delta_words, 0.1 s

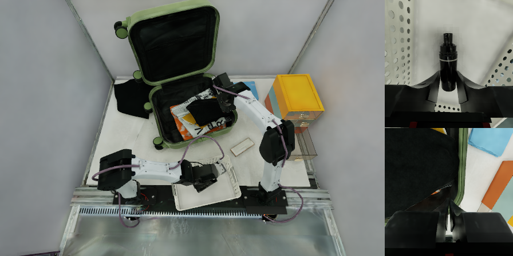R 155 795 559, 6 87 49, 92 -24 31, 0. L 18 924 224, 38 91 19, 46 0 -89, 35. Camera 956, -3 87 49, 100 3 0

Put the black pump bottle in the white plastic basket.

R right 0 tipaway 0 L right 5 up 4 away 1 tipaway 1 tipright 2 close 35
